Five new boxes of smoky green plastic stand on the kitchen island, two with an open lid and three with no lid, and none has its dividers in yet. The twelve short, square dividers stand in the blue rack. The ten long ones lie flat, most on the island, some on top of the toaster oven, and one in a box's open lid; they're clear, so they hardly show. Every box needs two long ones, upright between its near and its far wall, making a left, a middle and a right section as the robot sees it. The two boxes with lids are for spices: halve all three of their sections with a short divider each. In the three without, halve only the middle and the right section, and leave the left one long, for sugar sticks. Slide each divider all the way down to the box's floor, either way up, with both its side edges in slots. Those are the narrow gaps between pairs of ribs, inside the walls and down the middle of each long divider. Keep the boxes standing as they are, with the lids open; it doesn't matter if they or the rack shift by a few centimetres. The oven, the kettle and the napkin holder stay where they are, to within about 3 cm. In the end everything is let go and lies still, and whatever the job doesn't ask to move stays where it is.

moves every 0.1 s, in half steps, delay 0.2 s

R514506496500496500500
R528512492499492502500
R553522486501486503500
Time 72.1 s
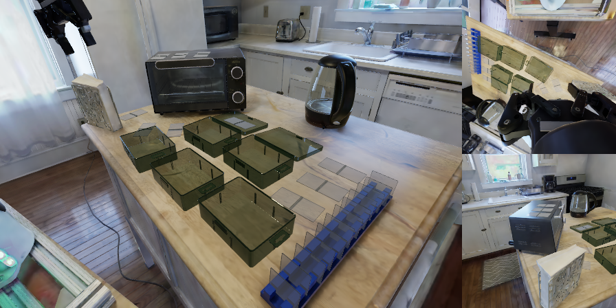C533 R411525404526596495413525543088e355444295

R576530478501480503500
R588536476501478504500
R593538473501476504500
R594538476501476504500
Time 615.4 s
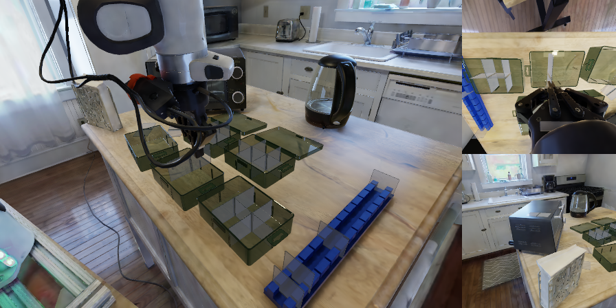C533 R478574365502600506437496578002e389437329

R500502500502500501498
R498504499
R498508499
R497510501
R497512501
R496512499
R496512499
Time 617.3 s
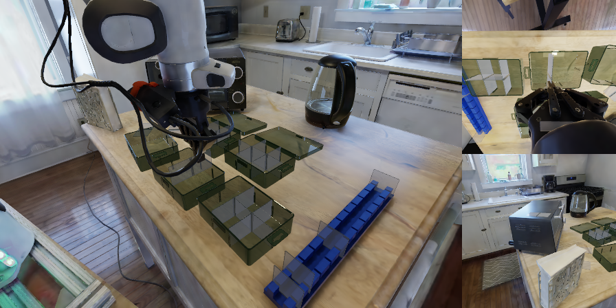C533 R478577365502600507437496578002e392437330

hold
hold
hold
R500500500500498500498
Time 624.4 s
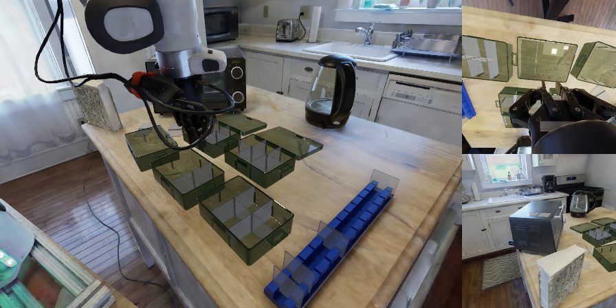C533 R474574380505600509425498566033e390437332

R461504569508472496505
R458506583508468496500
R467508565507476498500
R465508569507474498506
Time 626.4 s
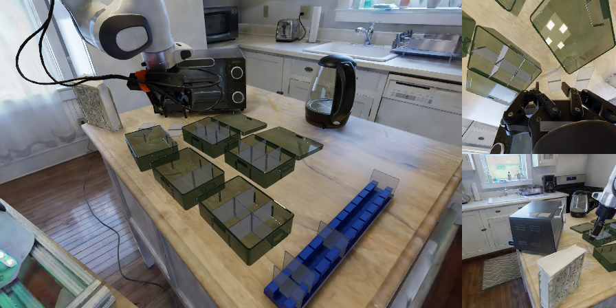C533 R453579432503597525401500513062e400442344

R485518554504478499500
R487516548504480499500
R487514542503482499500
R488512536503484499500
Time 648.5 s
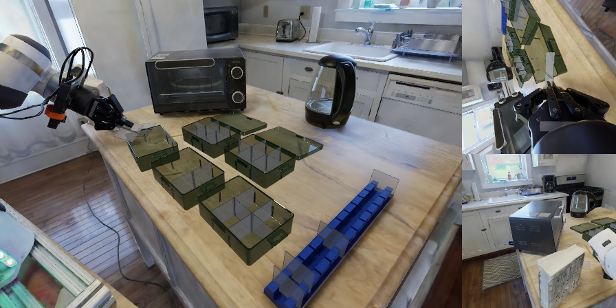C533 R420579420581559501441581502002e335453349

R501478477495502509500
R502476473493502510500
R515474459494510519498
R529474442493518527498
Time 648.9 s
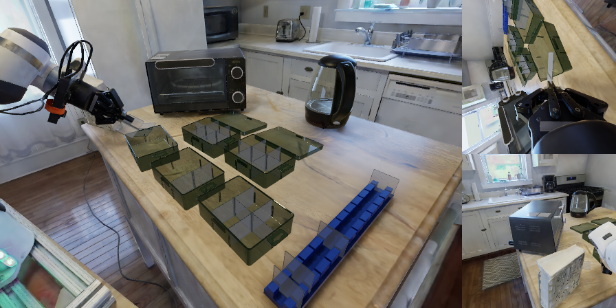C533 R421575421580559502441580503002e337450346

R543486424494526538498
R550502411495532547498
R529520423493526542498
R525528424494526544498
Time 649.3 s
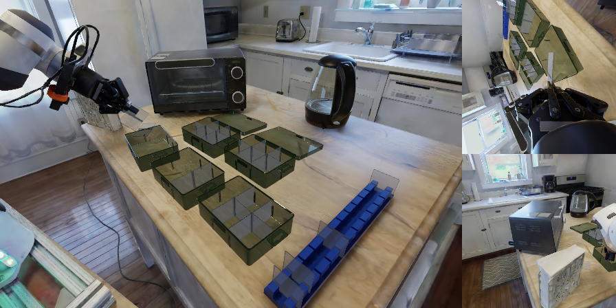C533 R430567416575567496434574512002e345445340

R526528424498528546498
R516524438498520537498
R523522436502522539498
R526524433505524542498
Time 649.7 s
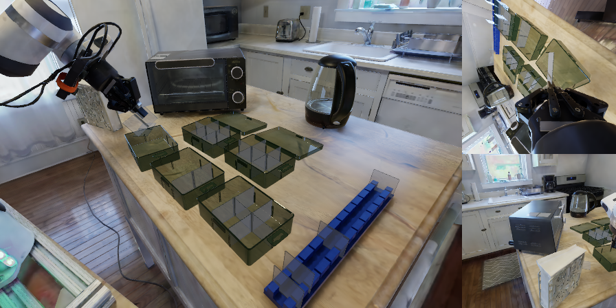C533 R438567407561578488425562524002e354441337

R516524442505518535498
R523524440507520538498
R527526437510524541498
R515528448508518534498
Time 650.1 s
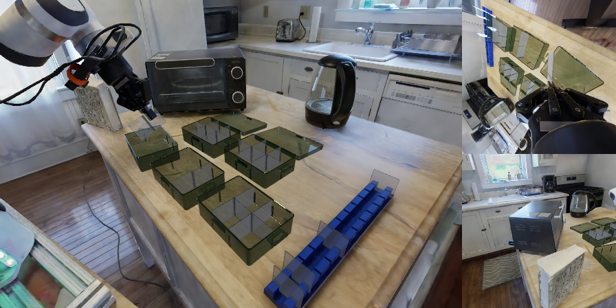C533 R446566400549586485422551536002e359439334

R522528446511520537498
R524530445515522538498
R514528456512516533498
R521528454516518535498
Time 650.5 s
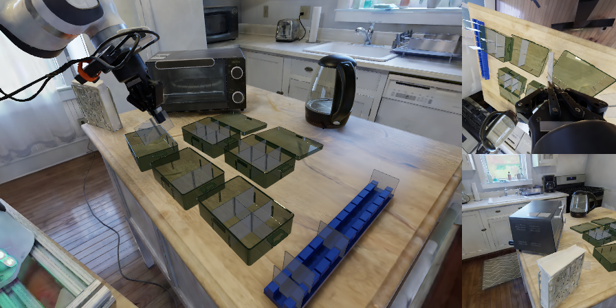C533 R453566393535593486422537550002e364438332

R525528454519522538498
R515526465517516533498
R520530464517516533498
R517532468517516531498
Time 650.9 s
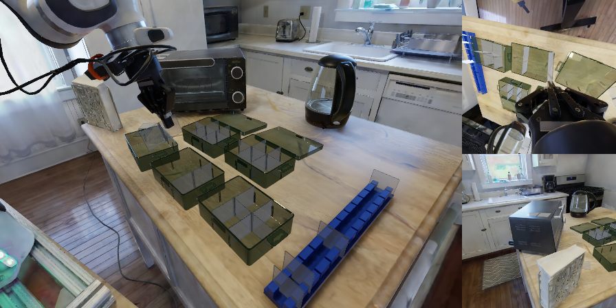C533 R460565385523597492426523563002e368437331

R517534468517514531498
R509534473512510527498
R505536478511508525498
R499536483509506524498
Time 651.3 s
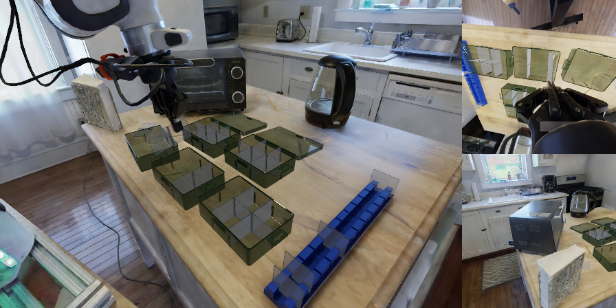C533 R466566380515599499430511571002e373436330

R496536486510506522498
R494536486508504521498
R492534485506502521498
R492534487507502519498
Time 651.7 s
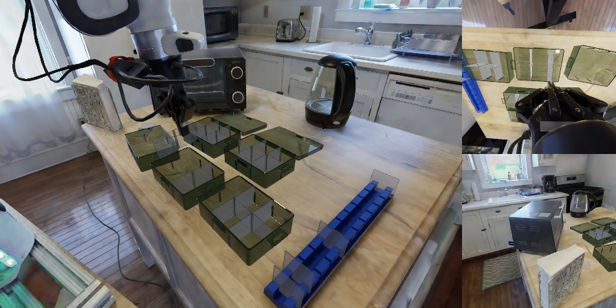C533 R469567378511599503434505575002e377436329

R492534487507502519498
R489534488507502519498
R486532491505500518498
R483530494503498516498
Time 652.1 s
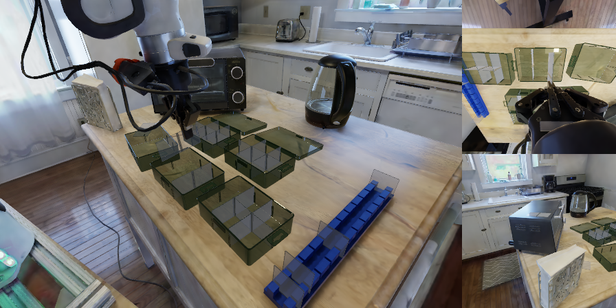C533 R472568376509599505436502577002e380436329

R478528497503496516498
R475526498501496515498
R475526498501496515498
R476526496501496515498
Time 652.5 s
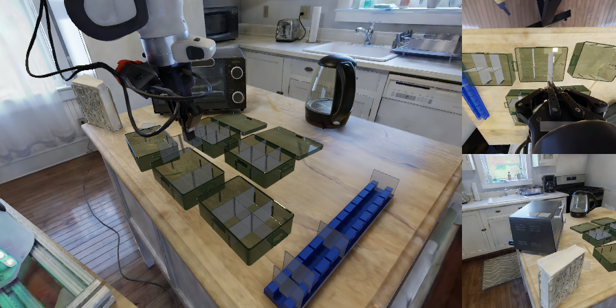C533 R472568376508599506437500578002e381436330

R480522498502496513498
R487516500501498509498
R492508504
R496502505
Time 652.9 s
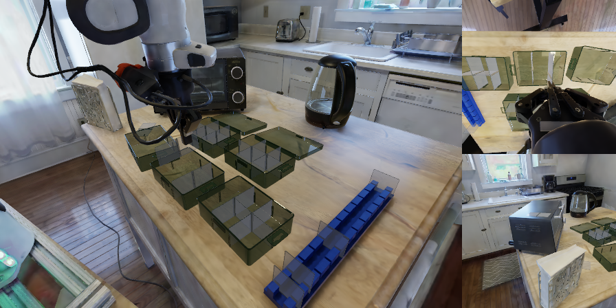C533 R470572375502600507436496577002e383436330

R496498505
R497496501
R498496499
R499496497
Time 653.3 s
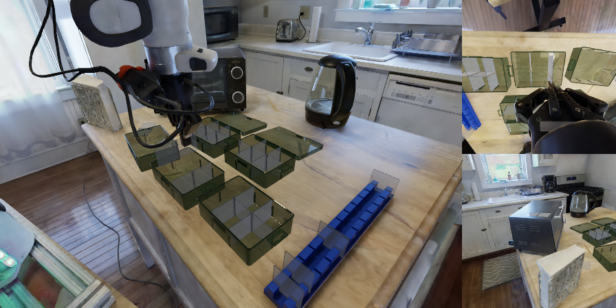C533 R469572376501600507436495576002e384436330

R499496497
R499496497
R499496497
R499496497
R499496497
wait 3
R497502497
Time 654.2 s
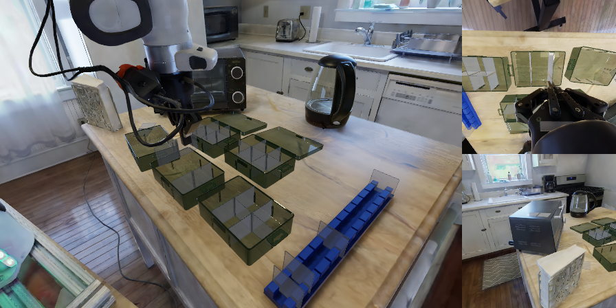C533 R470571376501600507436495576002e384436330

R497502497
R499504497
R494504494
R490502491
R490502491
R494500494
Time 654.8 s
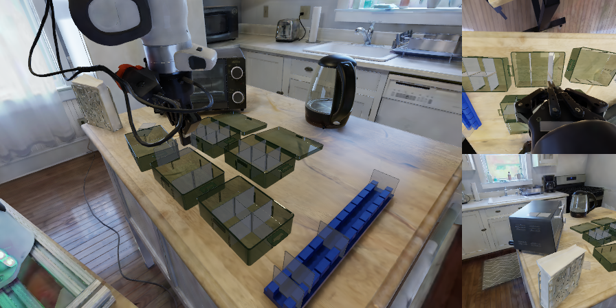C533 R469572375501600507436495577002e383436330

R497498497
hold
hold
hold
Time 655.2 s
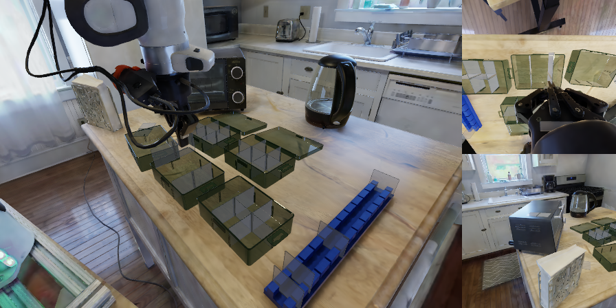C533 R468572375501600507436495577002e382436329

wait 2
R507502504499498502498
R510502507499498504498
R516502509496498505498
R517502512496498507498
R518502510496498507498
